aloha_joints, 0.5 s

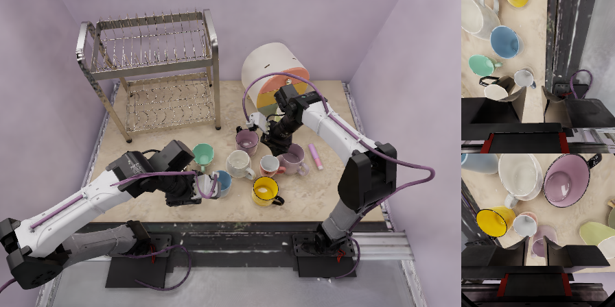R joints 21 100 86 -66 -21 -56, 306 -150 136, 1 39 -92, 98 -18 -6, 34. L joints -50 61 61 -67 13 38, 118 134 178, 5 -43 -90, -100 2 -6, 34. Camera -114 10 858, 49 -1 -87, 0 -100 1
[-0.876, 1.062, 1.066, -1.176, 0.235, 0.671, 0.38, 0.362, 1.749, 1.495, -1.149, -0.368, -0.975, 0.39]

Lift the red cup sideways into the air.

[-0.868, 1.050, 1.082, -1.130, 0.243, 0.642, 0.38, 0.372, 1.786, 1.512, -1.180, -0.344, -0.993, 0.39]
